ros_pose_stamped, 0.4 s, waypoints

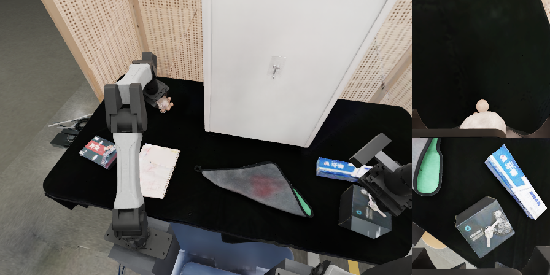R 216 -369 188, 29 -1 -96, 76 -61 24, 41. L 543 403 37, 38 22 -90, 89 -34 29, 54. Camera -114 -3 725, 59 18 -78, 28 -96 -1
right_pose: {position: {x: 0.2155, y: -0.3695, z: 0.1885}, orientation: {x: 0.888, y: 0.436, z: 0.131, w: 0.068}}
right_gripper: {position: 0.0412}
left_pose: {position: {x: 0.5430, y: 0.4030, z: 0.0373}, orientation: {x: 0.788, y: 0.572, z: 0.225, w: 0.021}}
left_gripper: {position: 0.0538}

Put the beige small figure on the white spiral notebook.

right_pose: {position: {x: 0.2154, y: -0.3694, z: 0.1884}, orientation: {x: 0.888, y: 0.436, z: 0.130, w: 0.068}}
right_gripper: {position: 0.0430}
left_pose: {position: {x: 0.5408, y: 0.4016, z: 0.0476}, orientation: {x: 0.789, y: 0.572, z: 0.222, w: 0.019}}
left_gripper: {position: 0.0181}
